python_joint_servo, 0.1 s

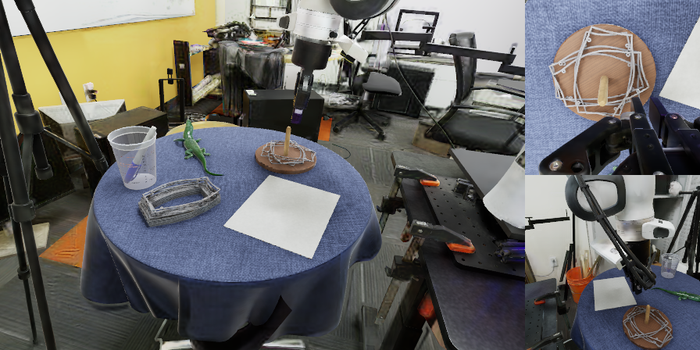R joints -17 5 2 -146 3 156 -25, 460 -120 133, 9 1 -100, -10 100 0, 14. Camera 413 556 378, 15 -84 -52, -98 -21 6
arm.servo_j([-0.303, 0.082, 0.038, -2.556, 0.046, 2.718, -0.431])
arm.gripper.move(0.014)

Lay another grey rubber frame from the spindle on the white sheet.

arm.servo_j([-0.314, 0.161, 0.041, -2.588, 0.057, 2.828, -0.463])
